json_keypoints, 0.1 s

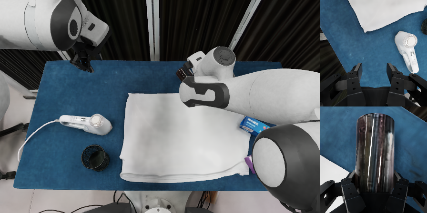R 633 -127 32, 19 14 -97, 59 -81 0, 61. L 566 243 284, 0 0 -100, -93 36 0, 46. Camera 191 -2 857, 37 2 -93, 6 -100 0
{"right": {"points": [609.6, -144.2, 148.6, 609.1, -94.7, 32.1, 656.3, -159.9, 32.0]}, "left": {"points": [567.1, 242.5, 403.7, 535.9, 254.5, 283.9, 597.1, 230.8, 283.5]}}

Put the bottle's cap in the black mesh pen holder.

{"right": {"points": [616.5, -131.7, 200.3, 616.3, -90.6, 85.7, 635.5, -126.0, 80.2]}, "left": {"points": [567.0, 242.6, 403.9, 535.6, 254.7, 284.1, 597.2, 230.9, 283.8]}}
